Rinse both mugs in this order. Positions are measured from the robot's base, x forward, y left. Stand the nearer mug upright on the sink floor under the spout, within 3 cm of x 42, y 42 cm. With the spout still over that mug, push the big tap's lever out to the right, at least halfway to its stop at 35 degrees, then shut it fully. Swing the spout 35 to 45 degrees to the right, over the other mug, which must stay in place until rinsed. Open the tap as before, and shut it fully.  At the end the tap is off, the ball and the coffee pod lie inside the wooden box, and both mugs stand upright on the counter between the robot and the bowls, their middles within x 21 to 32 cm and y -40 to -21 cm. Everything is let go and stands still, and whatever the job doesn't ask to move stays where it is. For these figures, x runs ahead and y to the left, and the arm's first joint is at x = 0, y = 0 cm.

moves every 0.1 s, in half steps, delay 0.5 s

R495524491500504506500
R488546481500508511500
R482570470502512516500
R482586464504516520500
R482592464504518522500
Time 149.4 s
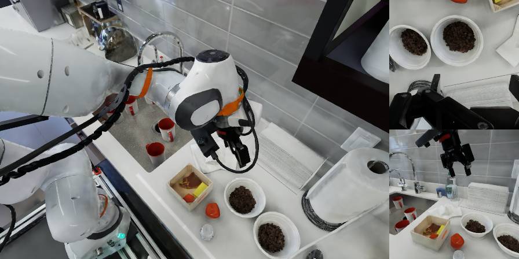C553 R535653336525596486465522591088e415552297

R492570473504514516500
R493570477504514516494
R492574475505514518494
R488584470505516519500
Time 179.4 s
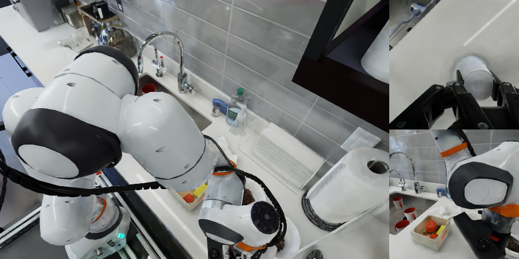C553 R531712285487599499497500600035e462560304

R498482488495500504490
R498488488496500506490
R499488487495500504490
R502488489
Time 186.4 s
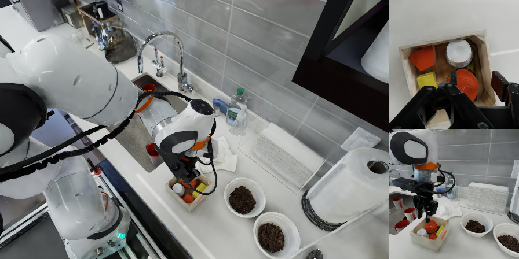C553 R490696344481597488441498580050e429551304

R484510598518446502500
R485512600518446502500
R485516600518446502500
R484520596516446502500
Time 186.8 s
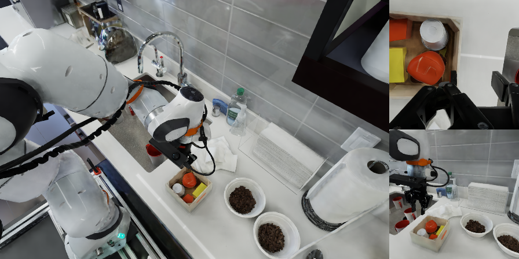C553 R485694356483598492422492561050e427551304

R483524595515446501500
R482530591517446500500
R480536587517446500500
R478544581518446502500
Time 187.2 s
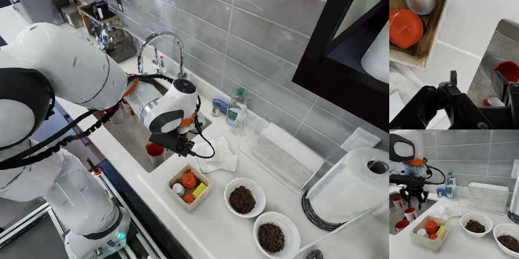C553 R481694369485599498408487537050e429551307

R477550578518446502500
R476560571517446500500
R475568568517444500500
R473576562517444500500
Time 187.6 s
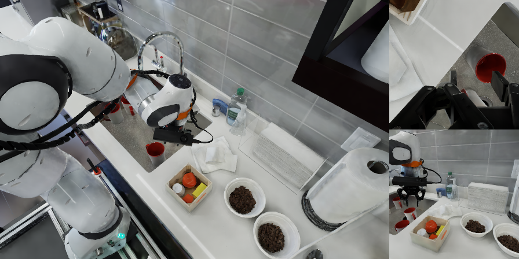C553 R478697381486599503401485509050e433552312

R469582559517444500500
R481564546511460500500
R484562543511464500500
R487558539511466500500
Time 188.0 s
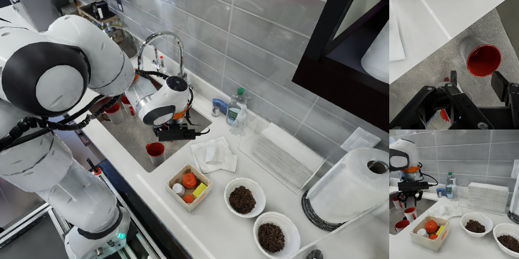C553 R474703389484598509403486481050e437554320

R487554539513468499500
R493542533509476501500
R496540529507480502500
R499536526507482502500
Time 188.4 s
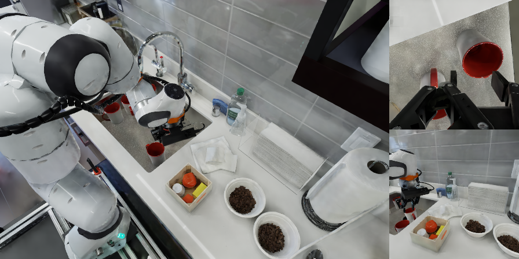C553 R469712395482598512411489456050e441557330

R499534526506484500500
R499532524506484500500
R499530524506486500500
R499528524506486500500
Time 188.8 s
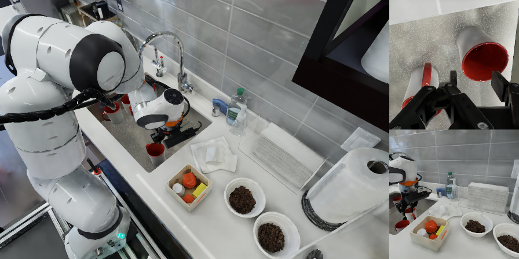C553 R466719397480597514419491442050e446561337

R499528524506488500500
R498526522505488502500
R500520522504492500500
R504514520
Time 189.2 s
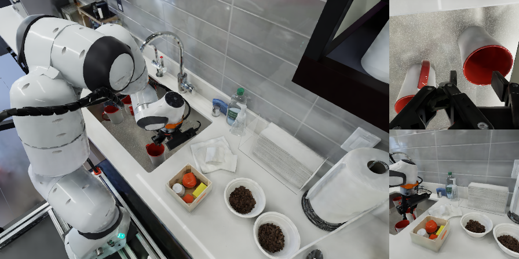C553 R466722398479597515423493436050e448563339

R503510518
R503508518
R502508516
R501506514
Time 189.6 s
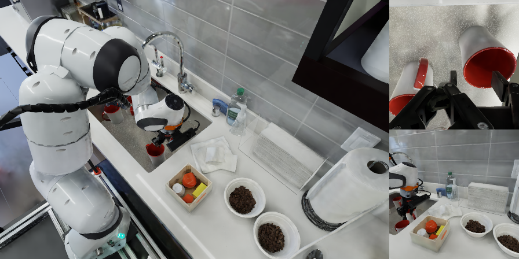C553 R465725399478596516428495431050e451565341

R502506510
R502504506
hold
hold
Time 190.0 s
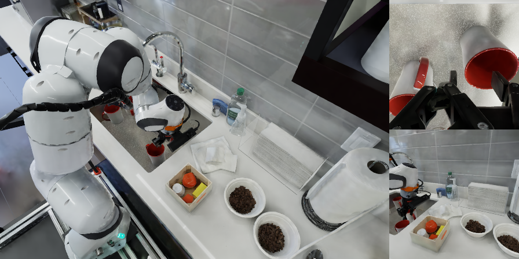C553 R465726400478596516428495431050e452565342

hold
hold
hold
hold
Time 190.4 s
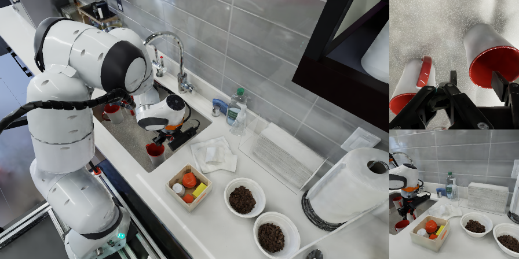C553 R465727402478596517428495430050e452566343

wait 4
R492526501
R484552504
R477576507
R473594513
R479584517
R486570518
R492550518
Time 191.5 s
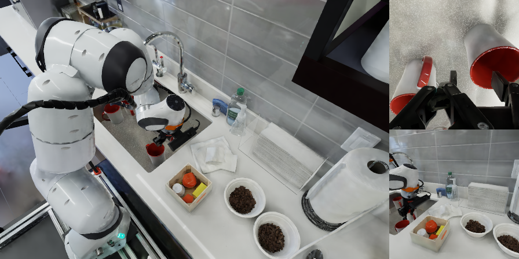C553 R465728402478596517428496431050e454568345

R496534517
R497522514
R498514511
R497510510
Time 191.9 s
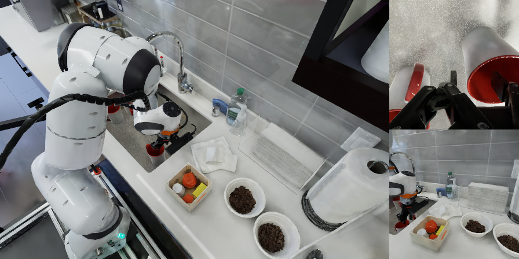C553 R462737401478596516428496430050e459574350

R497508510
R497508508501500502460
R498508507501500502460
R500506504501500502460
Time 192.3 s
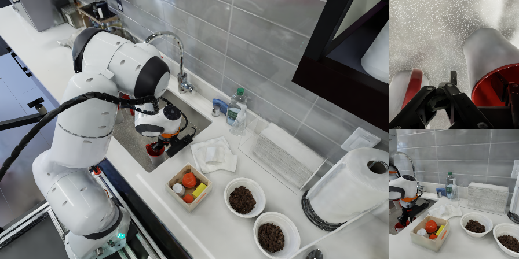C553 R461742402478596516428495430050e463579353

R499504503500500500465
R500502500500500500475
R500500500500500500486
R500498500500500500492
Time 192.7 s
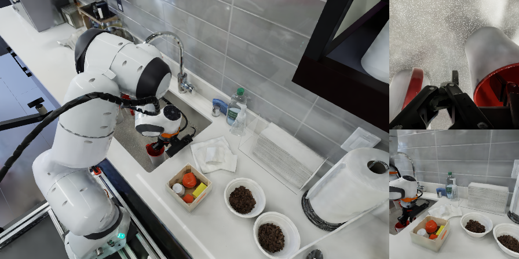C553 R461743403478596517428495430041e463579353

R499498498500500500492
R499498498500500500492
hold
hold
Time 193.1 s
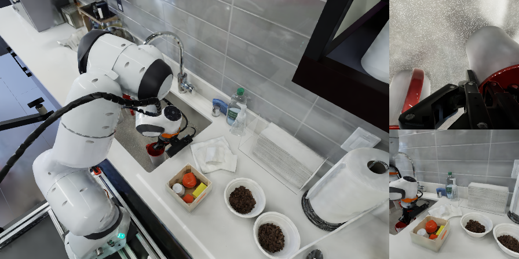C553 R461743404477596517428495431009e464580353

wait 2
R499480498
R499462498
R499436498
R497410499
R493418494
R491434488
R490456485
R489472483494500502492
R491480482495500504492
R493484488
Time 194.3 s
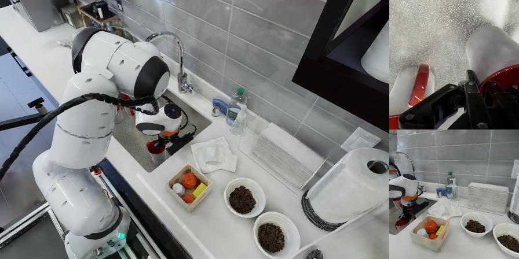C553 R462738406478596519428497431009e461577351

R496486495
R500490500
R501496502
hold
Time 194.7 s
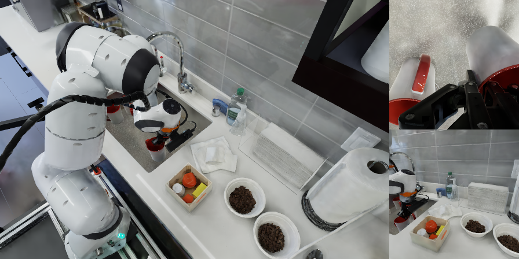C553 R461734404478596518428496430009e457572348

hold
R501504502
R501504502
R501504502
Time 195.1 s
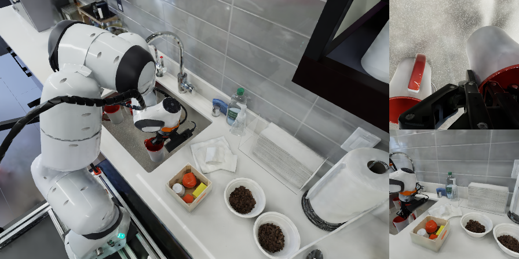C553 R461732403477596517428495431009e456570347

R501504502
R501504502
R501504502
R501504502
R482504524500512500492
R462502547500522500492
R446502570500532500492
R438502588501540497492
R448504582502536495492
R455506584502538495492
R460508586503542497492
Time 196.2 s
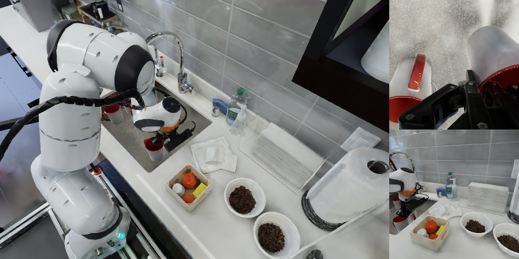C553 R460732404477596517427494432009e455570347

R472508577501538497492
R475510585501538497492
R480510592500542496492
R488510584502536495492
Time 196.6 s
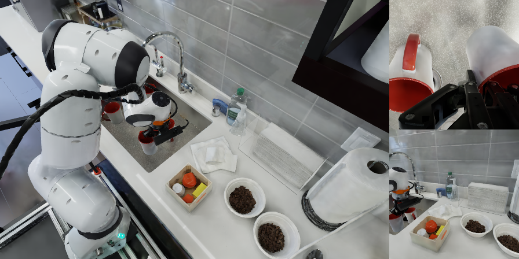C553 R451731414479596519417493444009e451572352

R491512592502538495492
R495514597502538495492
R502514589502536495492
R502520594502534495492
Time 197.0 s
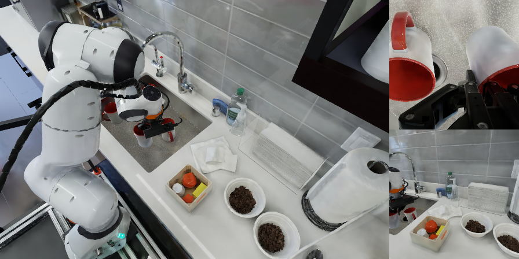C553 R444731426483596522408492462009e446575357

R501524590502534495492
R501526585502530495492
R500524566501522497492
R503532546501514497492
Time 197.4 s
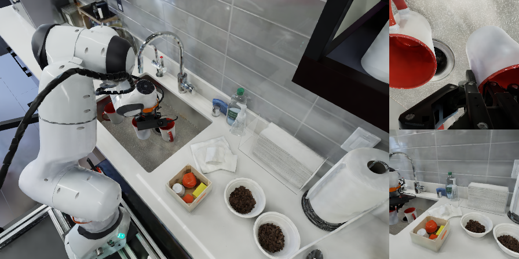C553 R442731436487596525403493477009e439577362

R505538528501508497492
R508540521
R511538517
R511532517
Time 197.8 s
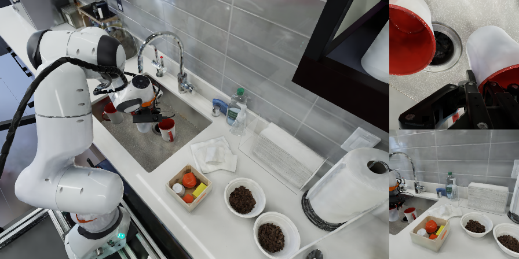C553 R441733447492596527400494492009e432582367

R510528520503504497492
R510524520506504498492
R508524521506504498492
R507522519506504498492
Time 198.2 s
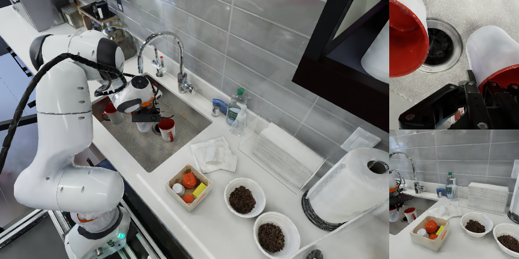C553 R440737449493596526400494496009e430586371

R507516517505502496538
R507510517505502496538
R506506515505500496536
R504508511505500496525
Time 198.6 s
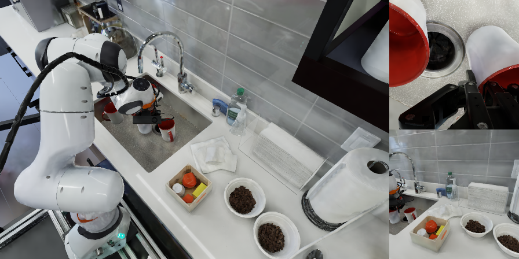C553 R440741450493597525400494497009e431589372

R505510507503500497516
R507512506502500495506
R506512504
R503512503
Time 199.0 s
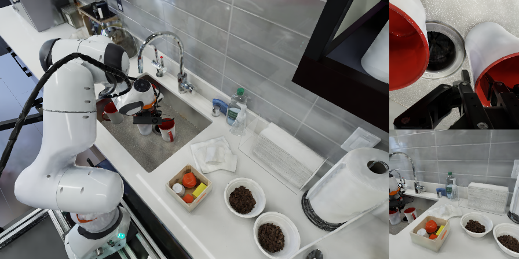C553 R441742451493596526400493498026e432591373

R501508504
R501504502
hold
hold
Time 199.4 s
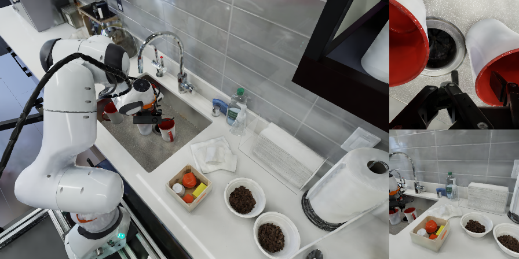C553 R441743452494596527400494498046e432591374

hold
hold
hold
hold
